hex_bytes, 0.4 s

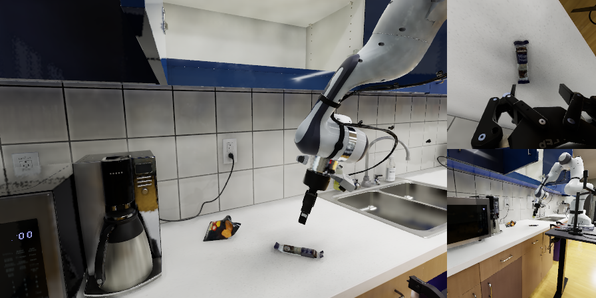R 253 330 680, -28 96 3, -44 -10 -89, 87. Camera 465, 0 13 99, 100 3 0

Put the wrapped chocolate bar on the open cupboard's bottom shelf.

94376B90D8A970277A000
